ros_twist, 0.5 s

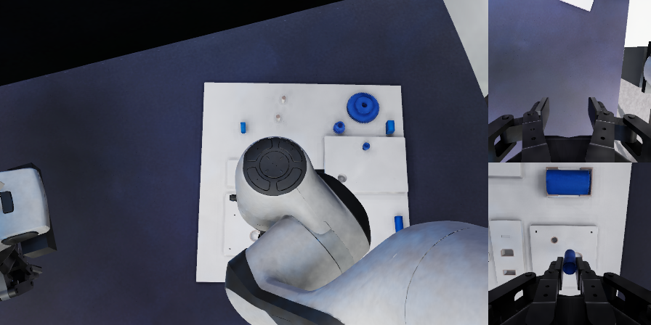R 310 -61 100, -1 -1 -100, -95 30 0, 15. L 325 256 304, -3 -1 -100, -100 -1 3, 44. Camera 166 19 990, 27 -8 -96, -28 -96 0

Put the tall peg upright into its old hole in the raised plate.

right_twist: {linear: {x: 0.068, y: -0.218, z: -0.003}, angular: {x: 0.00, y: 0.00, z: 0.00}}
right_gripper: {position: 0.000}
left_twist: {linear: {x: 0.000, y: 0.000, z: 0.000}, angular: {x: 0.00, y: 0.00, z: 0.00}}
left_gripper: {position: 0.044}
